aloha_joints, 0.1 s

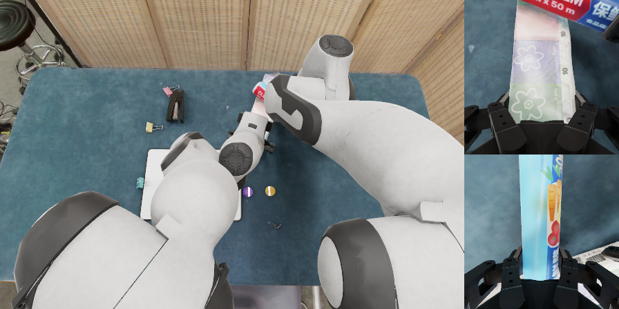R joints 8 41 0 -93 5 138 85, 693 -142 66, 4 6 -100, -81 58 0, 41. L joints -42 42 18 -121 7 193 -72, 619 -30 30, 54 -12 -84, -21 -98 0, 67. Camera 249 -9 839, 36 5 -93, 13 -99 0
[-0.737, 0.735, 0.318, -2.104, 0.118, 3.368, -1.258, 0.79, 0.146, 0.724, -0.004, -1.631, 0.088, 2.405, 1.485, 0.48]

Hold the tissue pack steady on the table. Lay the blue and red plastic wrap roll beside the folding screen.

[-0.737, 0.735, 0.318, -2.104, 0.118, 3.368, -1.258, 0.32, 0.194, 0.713, -0.049, -1.554, 0.033, 2.260, 1.550, 0.01]
